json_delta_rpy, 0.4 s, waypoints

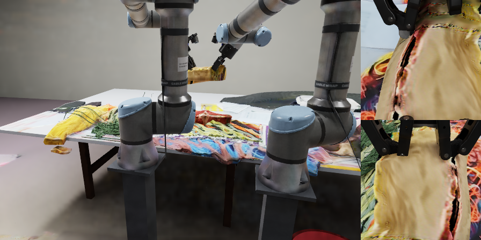R 465 63 278, 0 57 -82, 100 0 0, 36. L 462 136 277, -1 -51 -86, -100 -1 2, 35. Camera -728 -120 425, 92 26 -31, 27 -96 0

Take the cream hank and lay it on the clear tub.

{"right": {"position": {"x": -0.2, "y": 0.0, "z": -0.1}, "grip": 0.00}, "left": {"position": {"x": 0.0, "y": 0.0, "z": 0.4}, "grip": 0.08}}
